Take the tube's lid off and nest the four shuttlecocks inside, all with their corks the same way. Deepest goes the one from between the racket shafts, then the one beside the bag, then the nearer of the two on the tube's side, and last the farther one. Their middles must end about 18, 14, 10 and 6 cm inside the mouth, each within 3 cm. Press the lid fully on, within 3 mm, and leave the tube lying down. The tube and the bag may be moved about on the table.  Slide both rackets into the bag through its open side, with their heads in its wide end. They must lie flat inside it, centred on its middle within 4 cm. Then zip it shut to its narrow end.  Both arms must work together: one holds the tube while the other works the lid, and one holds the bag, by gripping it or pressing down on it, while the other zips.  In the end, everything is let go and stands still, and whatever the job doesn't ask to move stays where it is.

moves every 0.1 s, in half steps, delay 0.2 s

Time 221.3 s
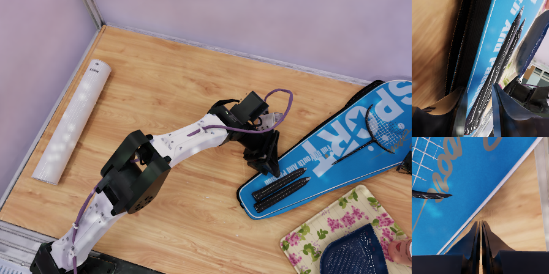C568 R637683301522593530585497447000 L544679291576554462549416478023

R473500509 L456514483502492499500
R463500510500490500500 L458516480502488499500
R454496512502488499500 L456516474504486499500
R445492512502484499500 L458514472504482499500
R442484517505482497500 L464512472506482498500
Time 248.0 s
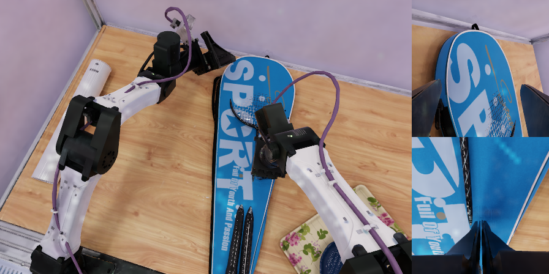C568 R534679294499599514599503484000 L516665377581519555546421460086

R526522489493502487500 L516556483489498505500
R526524489493502487500 L504544476491500504500
R524522490493502487500 L498544469491500504500
R524522490493502487500 L496540462491502504500
R526524489493500487500 L496538452489504505500
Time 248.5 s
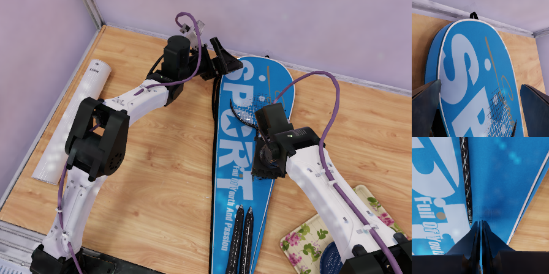C568 R534679294500599514599503484000 L519668374582520553545420460086

R524522490493500489500 L498540445489508505500
R522522488493500489500 L500540438489510505500
R522522488493500489500 L501538434489514505500
R522522488493500489500 L502538429489516505500
R522520488493500489500 L504540427489518507500
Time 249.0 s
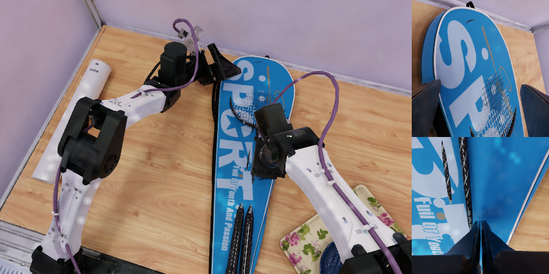C568 R534679294500599514599502484000 L517669368584520551544420459086

R522522488493500489500 L504538427489518507500
R522522488493500489500 L505538439489514507500
R522520488493500489500 L503538441489514505500
R522520488493500489500 L504538445489512505500
R520520489494500491500 L502538444489512505500
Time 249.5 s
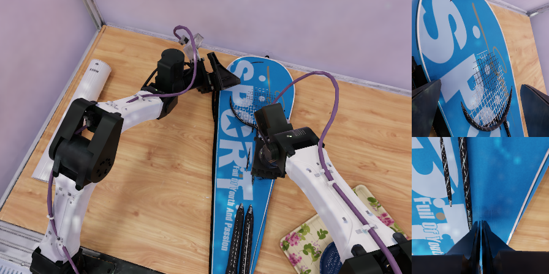C568 R535680294500599514599502484000 L517669360587520545541420455086

R522520488493500489500 L502538452489510507500
R522520488493500489500 L502538454489510507500
R522520488493500489500 L503538456489510507500
R520520489494500491500 L502538452487510507500
R522520488494500491500 L502538452487510507500
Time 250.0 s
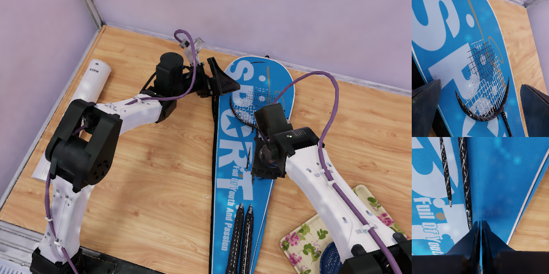C568 R535680294500599514599502484000 L517669357589519542539421453086

R520520489494500491500 L502538452487510505500
R522520488493500489500 L502538458487508505500
R522520488493500489500 L501538463487506505500
R522520488494500491500 L502538467487506507500
R520520489494500491500 L502538468487504507500
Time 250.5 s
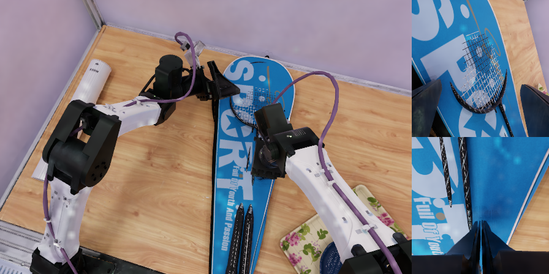C568 R535680294500599514599502484000 L517669354590519539538421452086

R520520489493500489500 L503538470487504507500
R520520489494500491500 L501538471487504507500
R520520489494500491500 L501536473487504505500
R520520489494500491500 L499536480487502505500
R522520488494500491500 L498536486487502505500
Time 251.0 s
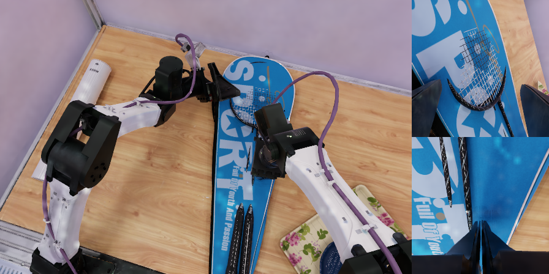C568 R535680294500599514599502484000 L517669352590520538538421452086

R522520488494500491500 L499536488487502505500
R520520489494500491500 L499534488489502505500
R520520489494500491500 L497532490489502505500
R522520488494500491500 L497530490491500504500
R520520489494500491500 L498530492491500504500
R520520489493500489500 L498530492491500504500
R520520489493500489500 L498528492491500504500
R522520488494500491500 L498528492491500504500
R520520489494500491500 L498528492491500504500
R520520489494500491500 L498528492491500504500
R520520489494500491500 L498528492491500504500
R522520488494500491500 L498528492491500504500
R522520488494500491500 L498528492491500504500
R520520489494500491500 L498528492491500504500
R520520489494500491500 L498528492491500504500
R520520489494500491500 L495518495491500504500
R520520489494500491500 L491508498491498504500
R522520488494500491500 L486500502491498504500
R520520489494500491500 L481492507491496504500
R520520489494500491500 L468494519493494504500
R522520488494500491500 L457496532495490503500
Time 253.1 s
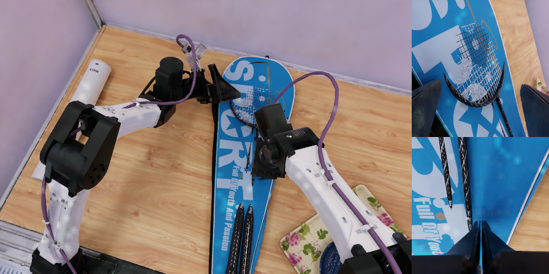C568 R535680294500599514599502484000 L517669350590522537538420454085

R522520488494500491500 L448498545498486501500
R520520489494500491500 L442500554498484501500
R520520489494500491500 L442502571501478502500
R520520489494500491500 L444506585503474503500
R522520488494500491500 L454510601505468503500
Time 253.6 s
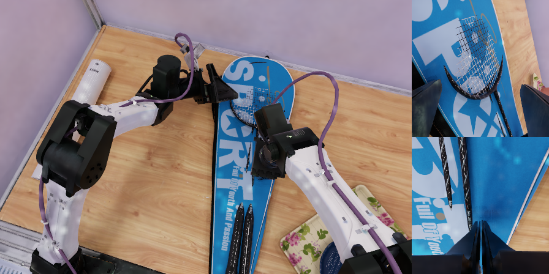C568 R535680294500599514599502484000 L515669350591523534536418456085

R520520489494500491500 L461514613507464504500
R520520489494500491500 L466520623509460504500
R520520489494500491500 L468524624510458506500
R520520489494500491500 L466524606510462506500
R520520489494500491500 L465526604510462508500
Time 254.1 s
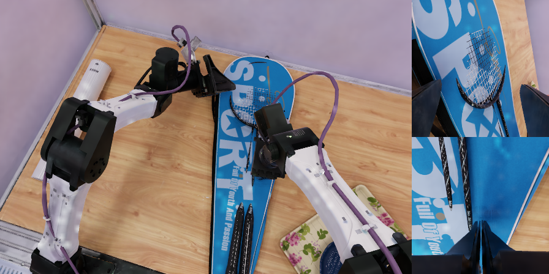C568 R535680294500599515599502484000 L515669358590523537538416460085

R520520489494500491500 L464528598508462508500
R520520489494500491500 L464528598510462508500
R520520489494500491500 L462532593508466508500
R520520489494500491500 L463532588508468508500
R520520489494500491500 L462532584506470509500
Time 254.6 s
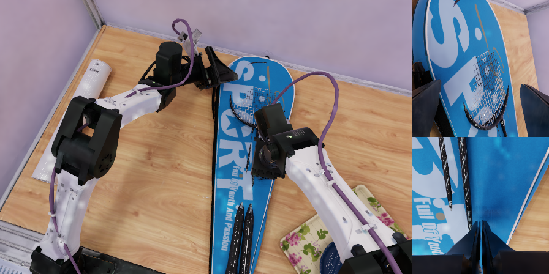C568 R535680294500599515599502484000 L516669365588522543540417461085

R520520489494500491500 L461534580506470509500
R520520489494500491500 L461534579504472509500
R520520489494500491500 L461536579506472509500
R520520489494500491500 L460536577506472507500
R520520489494500491500 L456536569506472507500
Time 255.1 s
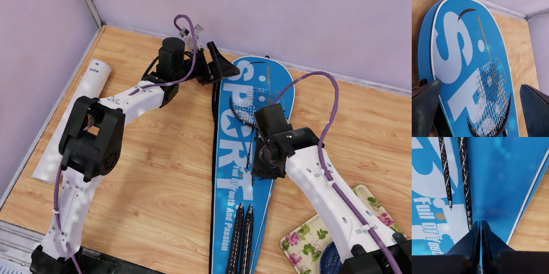C568 R535680294500599515599502484000 L518669370587521544540417461085

R520520489494500491500 L455536565504472509500
R520520489494500491500 L454536562504472509500
R520520489494500491500 L454534562504472509500
R520520489494500491500 L454536562504472509500
R522520488494500491500 L454534562504472509500
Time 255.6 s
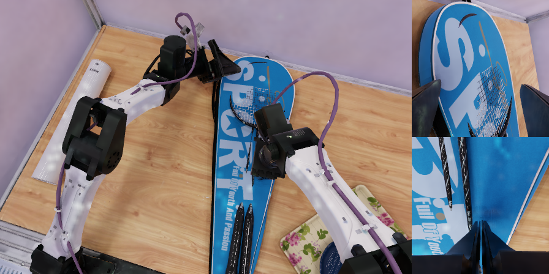C568 R535680294500599515599502484000 L518669371587521544540417461085

R520520489494500491500 L454534562504472507500
R520520489494500491500 L454536562504472507500
R520520489494500491500 L454534562506472509500
R520520489494500491500 L454534562506472507500
R520520489494500491500 L454534562506472507500
R520520489494500491500 L454534562506472507500
R520520489494500491500 L454536562504472507500
R520520489494500491500 L500500500500500500500
R520520489494500491500
R520520489494500491500
R520520489494500491500 L492502508
R520520489494500491500 L492488508
R520520489494500491500 L492474508
R520520489494500491500 L488468511501494502500
R520520489494500491500 L484460517501494502500
R520520489494500491500 L475462529504488501500
R520520489494500491500 L465462540509484502500
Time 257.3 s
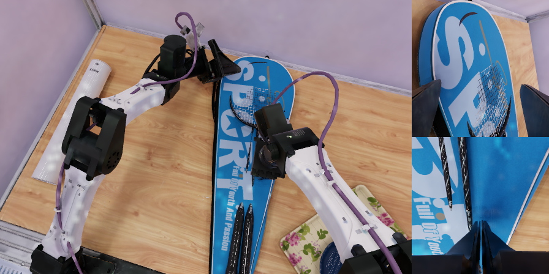C568 R535680294500599515599502484000 L518669370587523544541417463085

R520520489494500491500 L458462552511480503500
R520520489494500491500 L452462560513476503500
R520520489494500491500 L455462557513476503500
R520520489494500491500 L450464563515474502500
R520520489494500491500 L445464568516472504500
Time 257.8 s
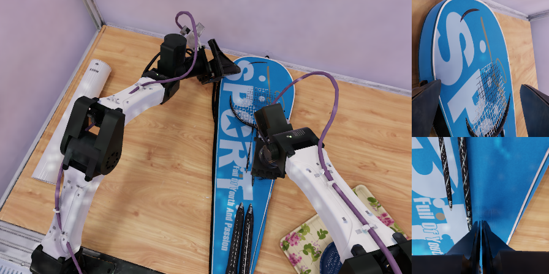C568 R535680294500599515599502484000 L518669370587525543542416465085

R520520489494500491500 L441466573516472504500
R520520489494500491500 L439466574516470504500
R520520489494500491500 L437470576516470504500
R520520489494500491500 L436476579518470504500
R520520489494500491500 L434480579518470504500
R520520489494500491500 L434482579518470504500
R520520489494500491500 L434482579516472504500
R520520489494500491500 L434482579516472504500
R520520489494500491500 L434482579516472504500
R520520489494500491500 L437484576516472504500
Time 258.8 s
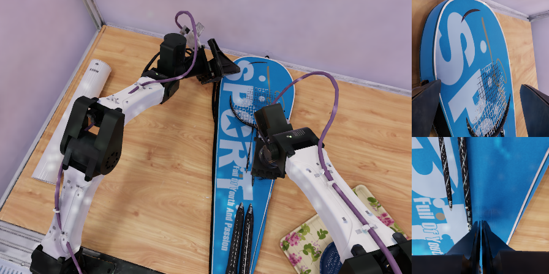C568 R535680294500599515599502484000 L516669371586526544543416466085

R520520489494500491500 L446484570518474504500
R520520489494500491500 L455474565521476501500
R520520489494500491500 L457476563519478501500
R520520489494500491500 L473464548520484497500
R520520489494500491500 L505438526521496494500
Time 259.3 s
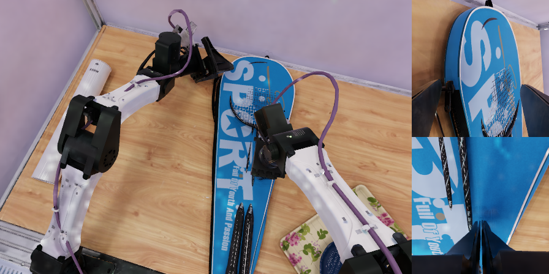C568 R535680294500599515599502484000 L506676378578532553552419474085

R520520489494500491500 L527424509522504490500
R520520489494500491500 L535428499520508491500
R520520489494500491500 L531442494516508492500
R520520489494500491500 L519458493511506493500
R520520489494500491500 L506464498509504494500
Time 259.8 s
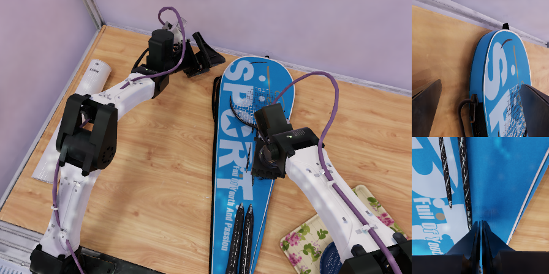C568 R535680294500599515599502484000 L508672381577528557552420469085

R520520489494500491500 L498468501505502495500
R520520489494500491500 L496474499
R520520489494500491500 L498478499
R520520489494500491500 L497482497
R520520489494500491500 L498490499
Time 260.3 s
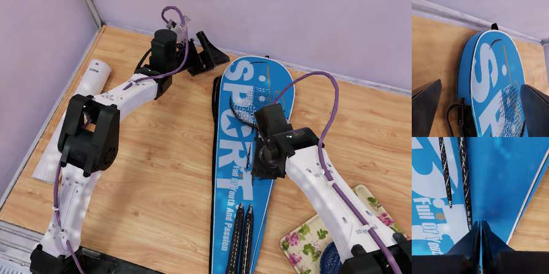C568 R535680294500599515599502484000 L509669381579525556550420466085

R520520489494500491500
R520520489494500491500 L498512499
R520520489494500491500 L496516499
R520520489494500491500 L496516499
R520520489494500491500 L498516499
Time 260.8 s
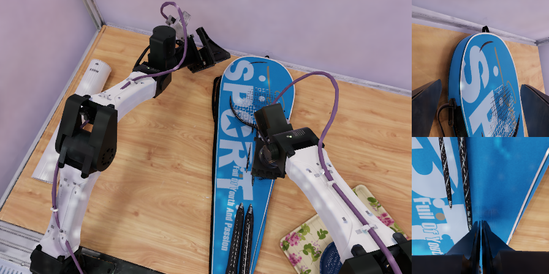C568 R535680294500599515599502484000 L509666381579523556548420465085

R520520489494500491500 L496516499
R520520489494500491500 L496516499
R520520489494500491500 L498516499
R520520489494500491500 L498514499
R520520489494500491500 L498510501
R520520489494500491500 L498508501
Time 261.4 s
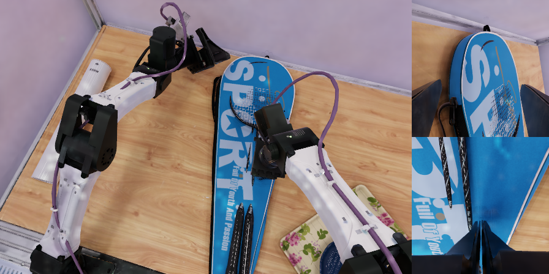C568 R535680294500599515599502484000 L509666380579524556548420465086

R520520489494500491500 L498506501
R520520489494500491500 L500506500
R520520489494500491500 L500506500
R520520489494500491500 L500506500
R520520489494500491500 L500506500
R520520489494500491500 L500506500
R520520489494500491500 L500506500
R520520489494500491500 L500506500
R520520489494500491500 L500506500
R520520489494500491500 L500506500
R520520489494500491500 L502516499
R520520489494500491500 L506524498
R520520489494500491500 L507534496501502502500
R520520489494500491500 L511542495
R520520489494500491500 L513550495
R520520489494500491500 L515556494
R520520489494500491500 L515556496
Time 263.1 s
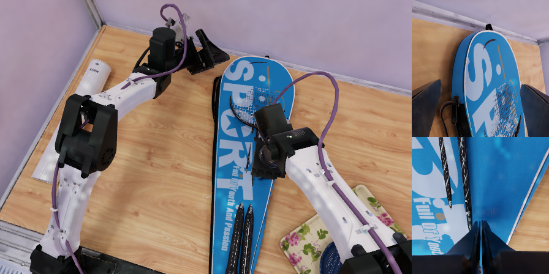C568 R535680294500599515599502484000 L509668380579524556549420466086

R520520489494500491500 L519550493
R520520489494500491500 L525536491
R520520489494500491500 L528526489
R520520489494500491500 L530520490
R520520489494500491500 L530522488
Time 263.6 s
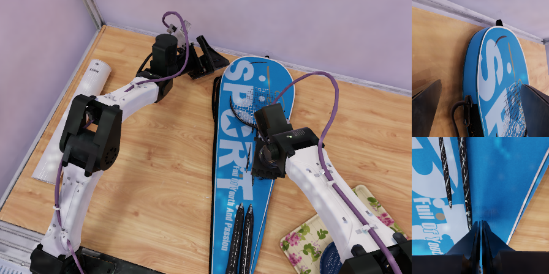C568 R535680294500599515599502484000 L510673380579525556549420467086

R520520489494500491500 L530522490
R520520489494500491500 L529522490
R520520489494500491500 L529524490
R520520489494500491500 L529522490
R520520489494500491500 L529522490
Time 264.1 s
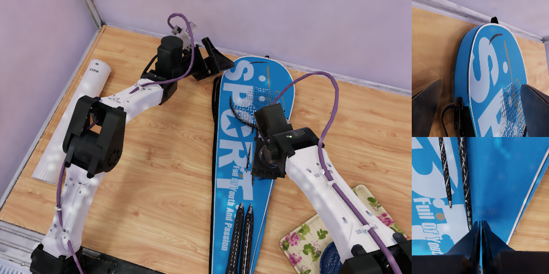C568 R535680294500599515599502484000 L514673378579525556550420466086

R520520489494500491500 L530520490
R520520489494500491500 L530520490
R520520489494500491500 L530518490
R520520489494500491500 L525518493
R520520489494500491500 L520518497
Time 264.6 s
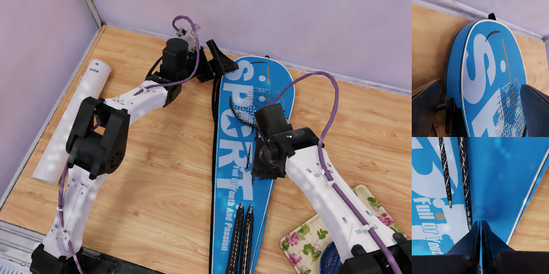C568 R535680294500599515599502484000 L517674376579525556550420466086

R520520489494500491500 L516516498
R520520489494500491500 L516516498
R520520489494500491500 L516514498
R520520489494500491500 L516512498
R520520489494500491500 L515512496
